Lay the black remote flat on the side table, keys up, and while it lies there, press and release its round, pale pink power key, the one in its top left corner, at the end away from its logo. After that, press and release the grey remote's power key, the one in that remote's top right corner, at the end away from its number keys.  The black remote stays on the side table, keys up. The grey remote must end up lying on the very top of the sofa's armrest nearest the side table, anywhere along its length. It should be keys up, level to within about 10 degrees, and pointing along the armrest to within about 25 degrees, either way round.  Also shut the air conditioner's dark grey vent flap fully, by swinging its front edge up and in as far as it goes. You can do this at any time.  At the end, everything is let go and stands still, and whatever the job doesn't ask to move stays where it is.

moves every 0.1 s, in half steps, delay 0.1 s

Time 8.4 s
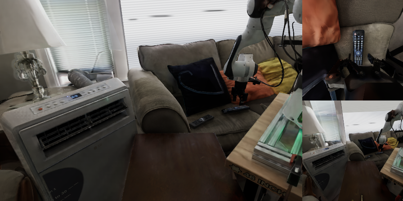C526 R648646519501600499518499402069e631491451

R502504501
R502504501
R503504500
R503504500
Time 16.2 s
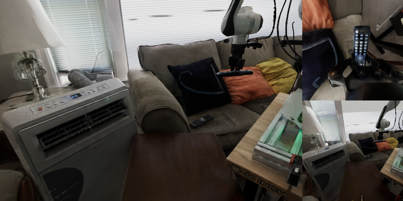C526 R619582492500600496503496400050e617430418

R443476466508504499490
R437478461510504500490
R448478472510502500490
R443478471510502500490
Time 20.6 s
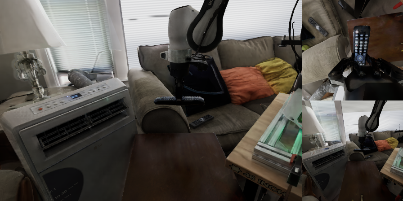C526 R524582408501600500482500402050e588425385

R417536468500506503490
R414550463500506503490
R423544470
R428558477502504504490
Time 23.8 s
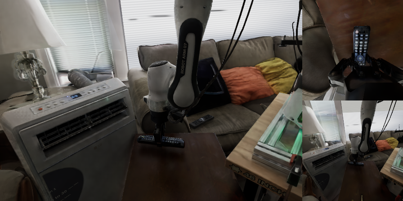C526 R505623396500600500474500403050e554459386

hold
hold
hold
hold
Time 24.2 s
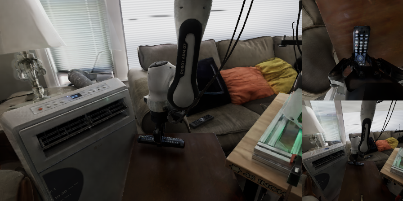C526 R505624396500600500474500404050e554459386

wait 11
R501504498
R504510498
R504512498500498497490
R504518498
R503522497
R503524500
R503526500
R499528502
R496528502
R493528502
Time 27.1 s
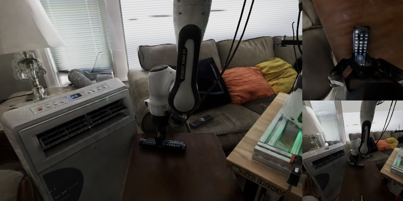C526 R506627395501600499474500403050e553462386

R492526504
R492526504
R492524504
R500500500
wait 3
R500500500500500500514
R500500500500500500513
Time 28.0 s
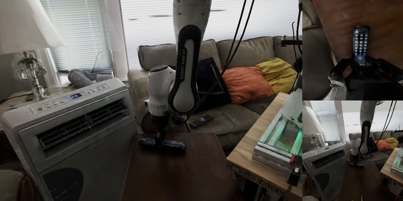C526 R506628396501600499474500403050e553462386

R500500500500500500513
R500500500500500500508
hold
hold
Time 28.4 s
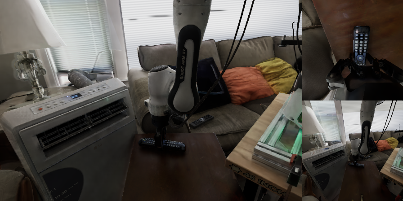C526 R506627396501600500474500403063e553461386

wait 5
R503478500
R503456500
R514438499502500507500
R531424497503502515500
R552428494506502521479
R570440491506502524479
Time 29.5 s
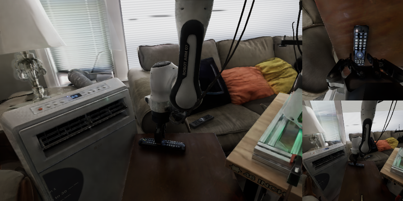C526 R506622396495600501474500403062e554459385

R580456488506502521460
R578468487505502519467
R559476489504502514476
R547482490503502513468
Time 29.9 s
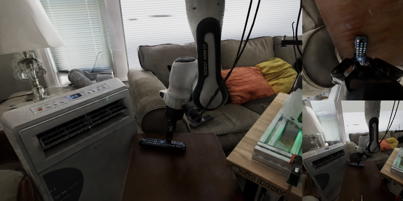C526 R516618395483598505473500404023e556455383

R536486491502502510477
R530492491502502510485
R528496492501500508494
R522504492
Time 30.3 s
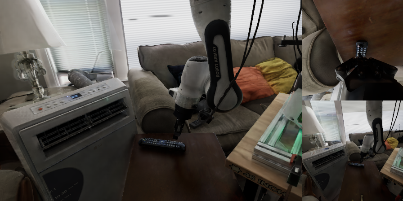C526 R521617395478597506473500404000e556455383

R519508493
R515510494
R515512494
R512510495
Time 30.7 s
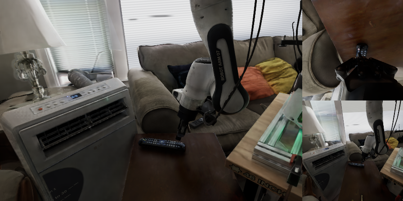C526 R523618394477597507473500404000e555457383

R509506495
R505502494
R502498494
R501498496
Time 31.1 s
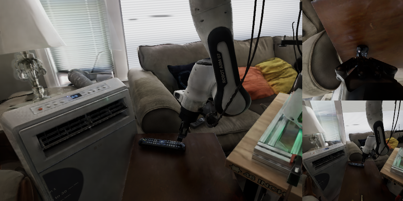C526 R525620394477597507473501404000e554459383

R501498496
R501498496
R501498496
R501498496
R501498496
R498498496
R498498496
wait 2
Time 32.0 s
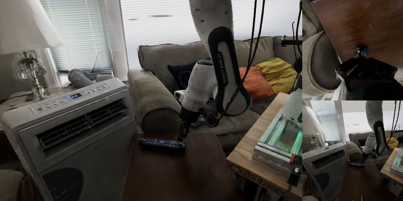C526 R525619394477597506473500404000e554459384

hold
hold
hold
hold
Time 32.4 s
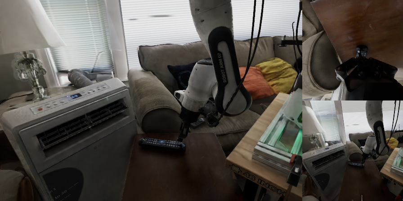C526 R525620394476597506473500404000e554459384

R497502500
R496506502
R496510502
R496514502
R496514502
R496514502
R496514502
R496514502
R497514500
R499512502
R500508500
hold
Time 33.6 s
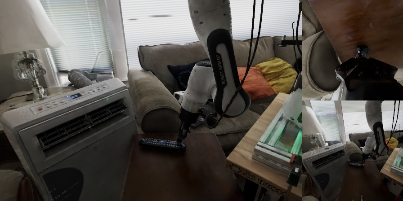C526 R524621394477597506473500404000e553460384

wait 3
R500498500
R500500500
R500502500
R500504500
R500506500
R500506500
R500508500
R500508500
R500508500
R500508500
R500510500
R501510498
R501512498
R501512498
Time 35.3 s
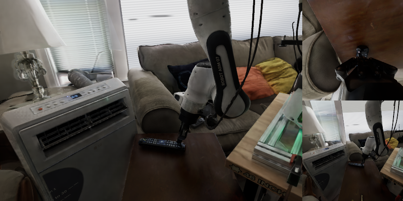C526 R524622394476597506473500404000e553461384

R500514497
R500500500
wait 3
R500478500
R500458500
R505430509500498500500
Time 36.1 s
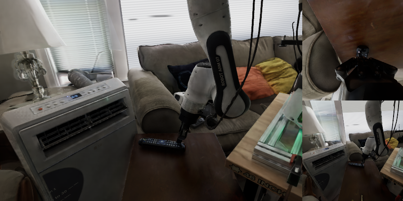C526 R524622394476597506473500404000e553461385

R515404520500494497500
R535378542501488493514
R553358565500482490507
R571354587502476488510
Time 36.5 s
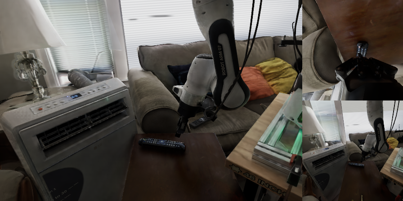C526 R523611398475597505477499403011e561451388

R565386569503482490500
R571392574503480490505
R570420566503480490506
R570434569503480490506
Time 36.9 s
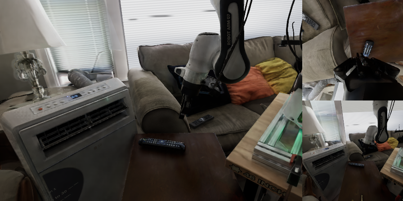C526 R530597411478597503486500401012e576437396

R568446575503480490505
R553460552502484491500
R550470552501486493505
R549478556501484493505
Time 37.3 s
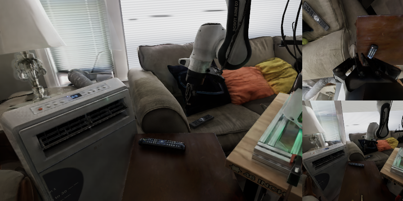C526 R537593421480598502492501400018e586432403

R553482567502482491500
R542484558504486493500
R543484564505486494505
R543486564504484493505
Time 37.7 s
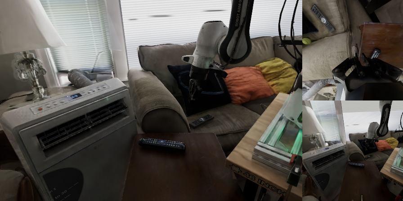C526 R544592432481598501499501400023e597431411

R547488572504482493500
R540488559504486493500
R541492563504486493505
R541496560501484493505
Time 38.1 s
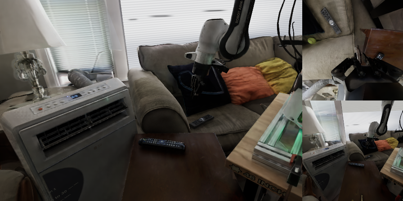C526 R550591441483599502504502400029e604431415

R545498568499482492500
R535500555499486494500
R535504558499486494505
R535510558499484494505
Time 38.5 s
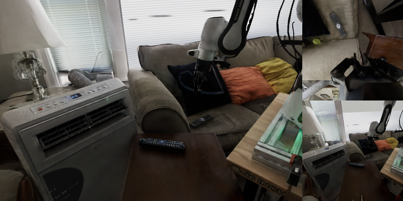C526 R556590451485599502510503401034e612432419

R539510566499480492500
R530510551498484493500
R531518554498484493506
R531528554498482493506
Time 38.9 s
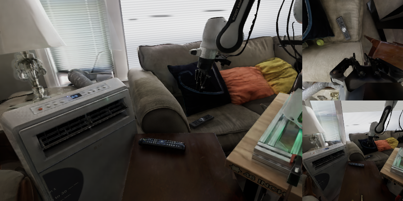C526 R562591461487599501517504402039e618434422

R536536561498480493505
R527532546498484493500
R529544547498484493506
R529556547498482493506
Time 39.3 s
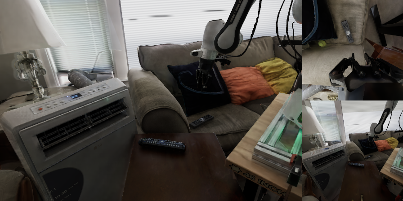C526 R566594470489599501524503403045e621438427

R532568552499478492505
R525556539498482493500
R520568535498484493505
R517576532499482492505
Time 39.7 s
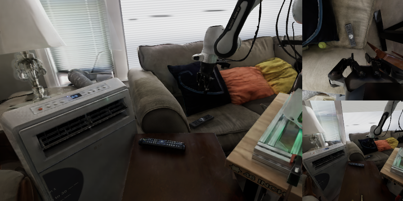C526 R571602478491600500531503405051e623445433

R519586534500480490505
R512570526499484492500
R508576522499484492505
R508582522501482493505
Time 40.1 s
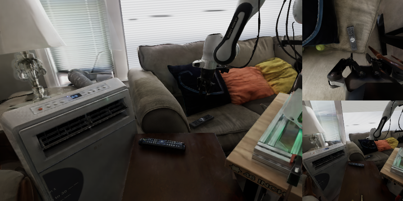C526 R574613483493600499537502407056e623455440

R511592525502480491505
R506576518501484493500
R503580521501484493505
R504584524502482494505
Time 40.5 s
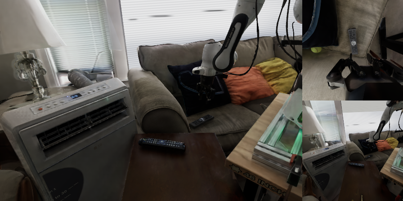C526 R577624486496600499543501410061e621464444

R507588526502480494500
R503574521502482494500
R500570516502486494500
R498562512502488494500
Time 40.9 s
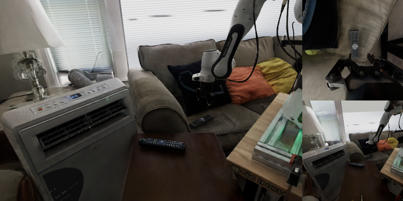C526 R578633489497600499548500412066e620472447

R497554510501488496500
R496548507503490497500
R498540506503490497500
R499534504503492497500
